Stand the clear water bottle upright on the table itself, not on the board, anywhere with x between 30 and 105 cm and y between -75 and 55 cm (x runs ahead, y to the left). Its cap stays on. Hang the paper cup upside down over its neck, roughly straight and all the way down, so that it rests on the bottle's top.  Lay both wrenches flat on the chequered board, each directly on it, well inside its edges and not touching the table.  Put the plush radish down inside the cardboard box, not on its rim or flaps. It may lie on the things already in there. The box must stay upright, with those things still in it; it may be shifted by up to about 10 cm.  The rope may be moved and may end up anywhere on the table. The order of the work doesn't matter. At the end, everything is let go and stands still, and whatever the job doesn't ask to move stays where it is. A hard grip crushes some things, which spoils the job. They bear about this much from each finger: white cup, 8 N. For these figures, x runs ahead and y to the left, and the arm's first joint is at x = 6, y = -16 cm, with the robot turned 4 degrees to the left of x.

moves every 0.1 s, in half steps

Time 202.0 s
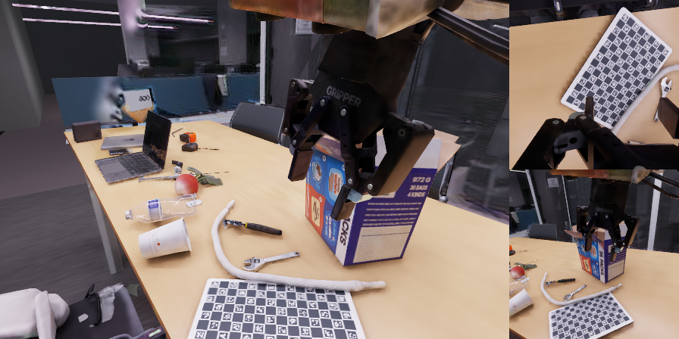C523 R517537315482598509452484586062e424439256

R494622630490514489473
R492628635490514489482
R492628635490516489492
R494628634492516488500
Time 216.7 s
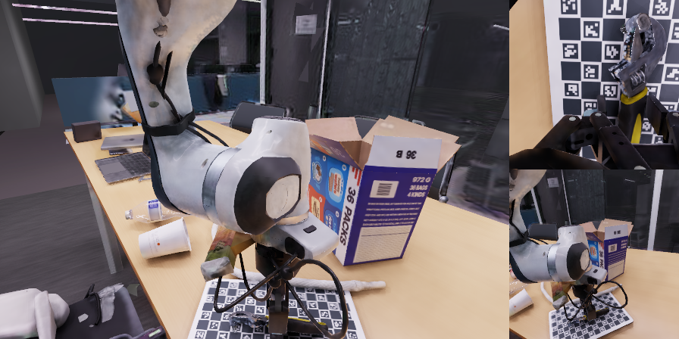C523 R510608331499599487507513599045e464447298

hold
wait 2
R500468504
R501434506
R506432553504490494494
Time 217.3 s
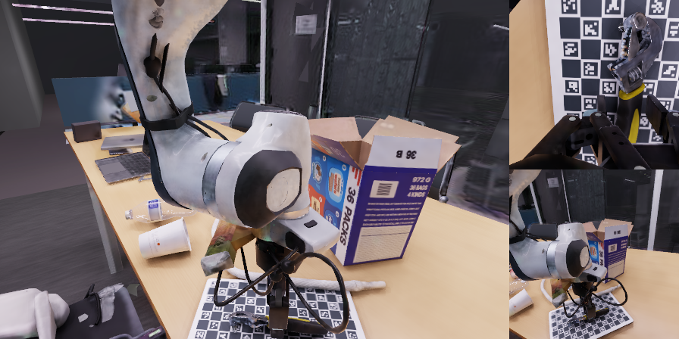C523 R511605332500599488507512599044e462446296

R509438600508482489494
R510466644508472485500
R510492671507468483500
R513508687507466479500
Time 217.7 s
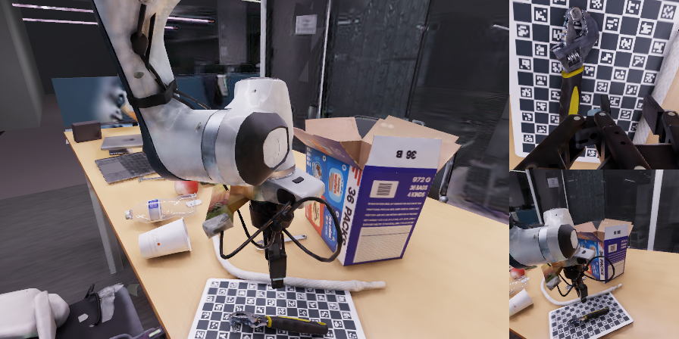C523 R511596351509599495494506600039e458444296

R517518694507464479500
R520522697507468479500
R523520698508470480500
R529530679508476485500
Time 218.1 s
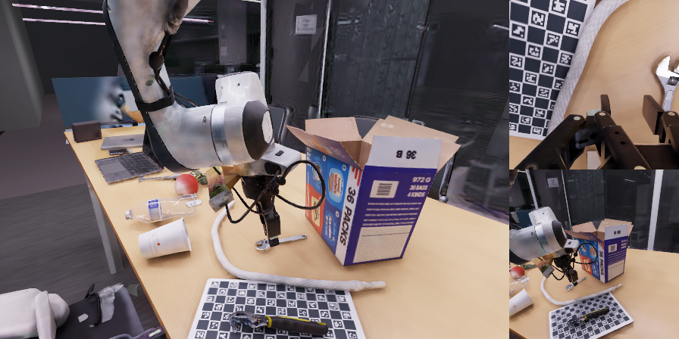C523 R511595378520598503478501598039e458449306

R534544661505482488500
R536564611504490494500
R533580573500494496500
R525570541
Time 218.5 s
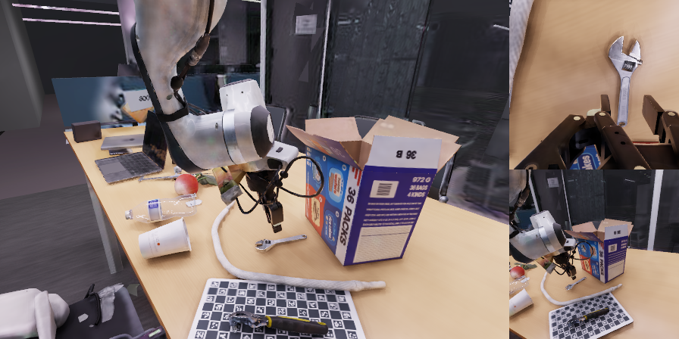C523 R514599393522597507474499596039e461456316

R519552526
R516532519
R515520517
R513516514
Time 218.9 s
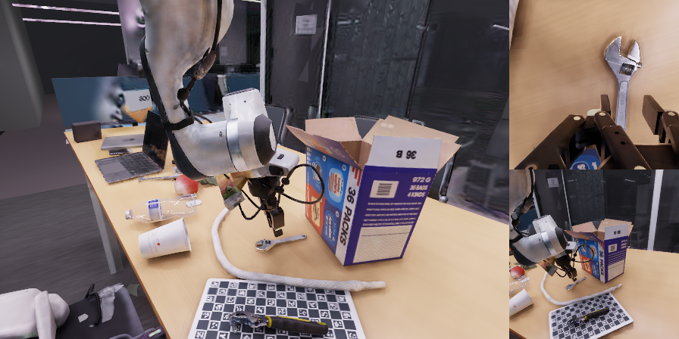C523 R515602394522597507473500596039e462459319

R511518513
R509518509
R506516508
R501510506
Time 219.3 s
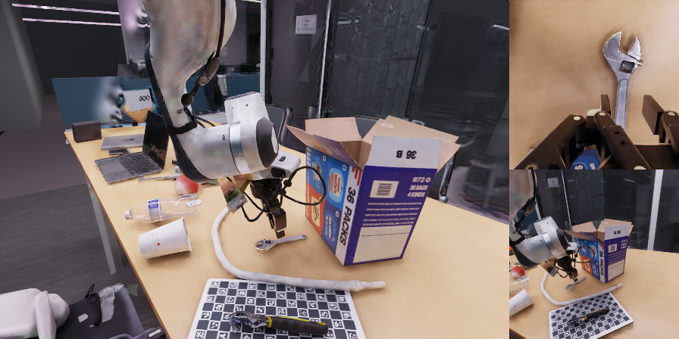C523 R516605395523597506473500596039e462460320

R500504504
hold
R499496498
R498494496
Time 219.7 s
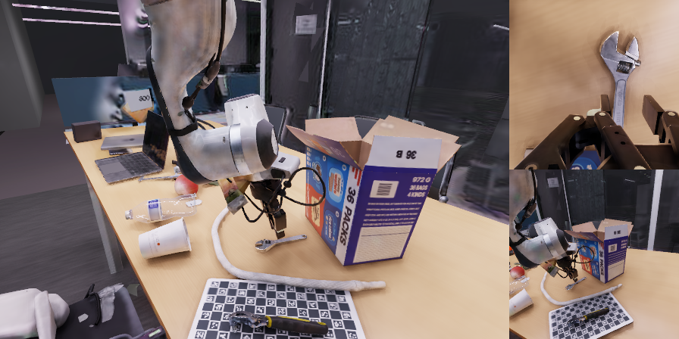C523 R516605396524597506472500596039e462461321

R498496496
R498496496
R498496496
R498496496
R498496496
R498496496
R496496497
R498496496
R498496496
R497498495
R497498495
R497500495
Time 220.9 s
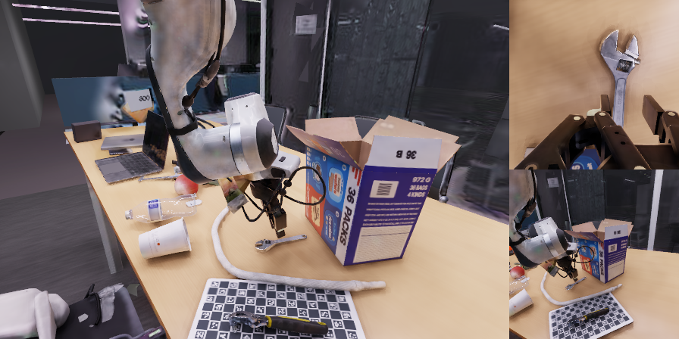C523 R516605396524597506473500596039e462461321

R498500496
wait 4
R503506501500498500500
R504510505500496500500
R507512505
R508518507500494500500
R512522510500492500500
R512526512500492500500
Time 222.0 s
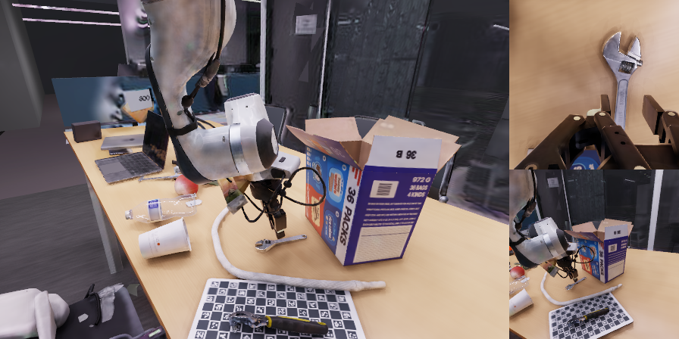C523 R516605395523597506472501596039e462461321

R513530514500490500500
R514532515500490500500
R513532518500490500500
R514532520502490499500
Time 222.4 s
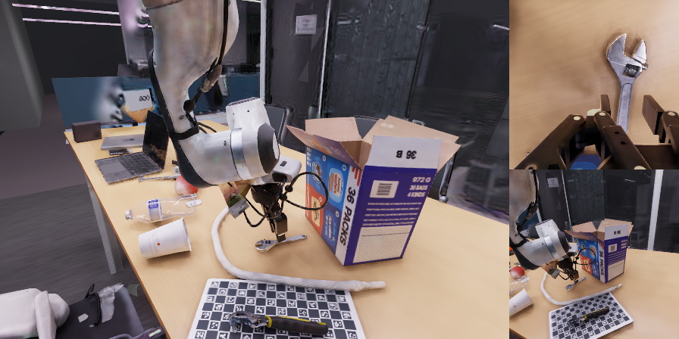C523 R517607395523597506471500596039e463462322

R512532521502492499500
R512530521502492499500
R513530518500494500500
R514528520500494500500
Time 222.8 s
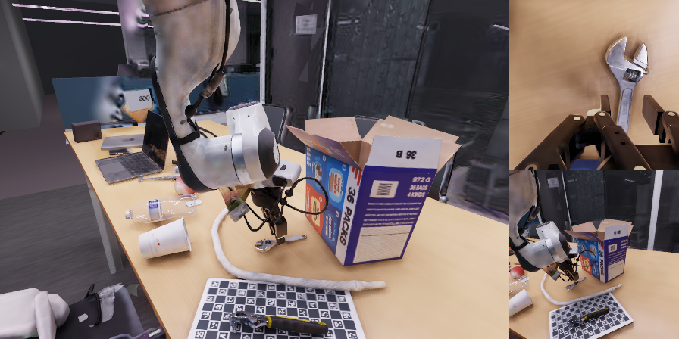C523 R517609395523597507471500596039e464463323

R514528520500494500500
R514528520500494500500
R511528519502494499500
R511528519502494499500
